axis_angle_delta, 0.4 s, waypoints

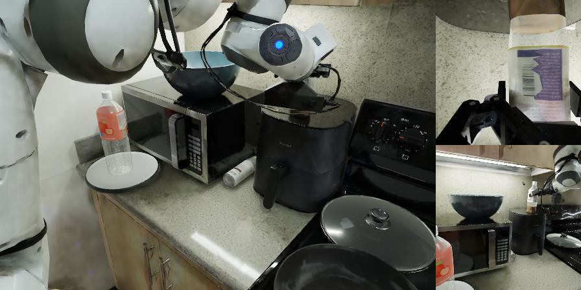R 776 -23 417, 91 21 -35, -23 97 -1, 66. Camera -13 -332 618, 70 54 -46, 61 -79 0

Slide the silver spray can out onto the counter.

position: -0.3 0.0 0.1; rotation: -0.02 -0.43 0.90 0.1; gripper: 8.8
